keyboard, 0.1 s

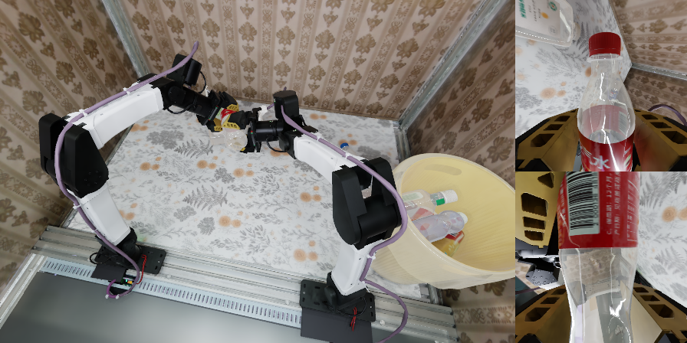R -82 512 456, -97 20 10, 17 95 -25, 52. L -85 535 545, 72 66 22, 58 -74 34, 58. Camera 751, 0 84 54, 100 0 0

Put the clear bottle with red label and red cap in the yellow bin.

R> a1 s1 x40 L> x41
